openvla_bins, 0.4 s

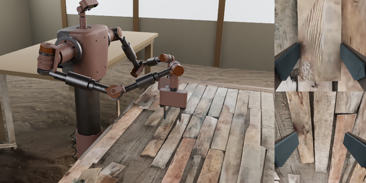R 191 142 1750, 0 94 35, 94 12 -32, 75. L 204 64 2253, -12 99 0, -94 -11 33, 63. Camera 864, 0 -94 -34

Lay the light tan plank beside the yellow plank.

128 128 128 128 128 128 240 129 130 129 128 128 128 70
